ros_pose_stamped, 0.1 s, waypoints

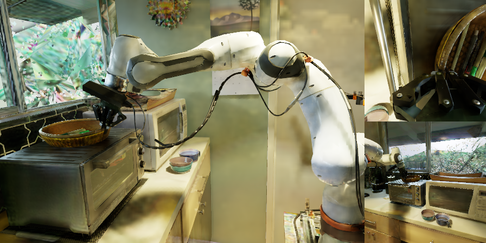R 770 74 529, 39 4 -92, 92 9 39, 6. Camera 190 756 741, 36 -90 -22, -93 -36 -5
pose: {position: {x: 0.7703, y: 0.0736, z: 0.5286}, orientation: {x: 0.659, y: 0.725, z: 0.148, w: 0.136}}
gripper: {position: 0.0063}

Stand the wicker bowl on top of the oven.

pose: {position: {x: 0.7677, y: 0.0803, z: 0.5316}, orientation: {x: 0.662, y: 0.720, z: 0.151, w: 0.140}}
gripper: {position: 0.0001}
